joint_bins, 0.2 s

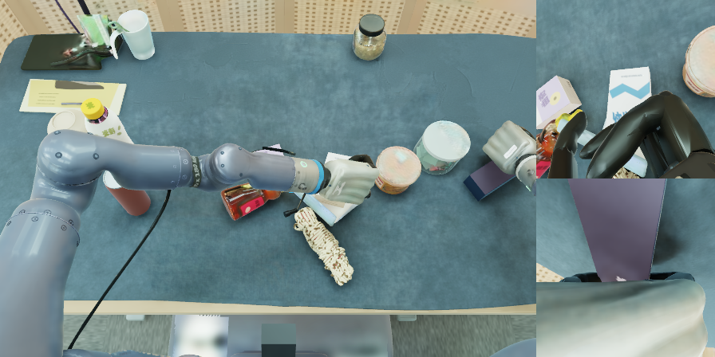R joints 39 -90 1 -32 -96 33 -19, 500 -498 34, 7 -50 -86, 82 53 -24, 49, tips -15 89 125, -25 131 142, -35 75 101, -46 77 80, -64 76 77. L joints -76 -101 -32 -68 29 -6 137, 412 -105 102, 53 9 -84, -20 -95 -23, 86, tips 5 73 141, 15 149 146, 28 73 101, 37 82 77, 52 86 66. Camera 16 -3 872, 44 5 -90, 6 -100 -2

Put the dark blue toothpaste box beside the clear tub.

128 128 129 127 129 128 126 193 127 124 132 129 135 129 128 128 128 128 128 128 128 128 128 128 127 127 129 128 127 128 245 128 128 128 128 128 128 128 128 128 128 128 128 128 128 128
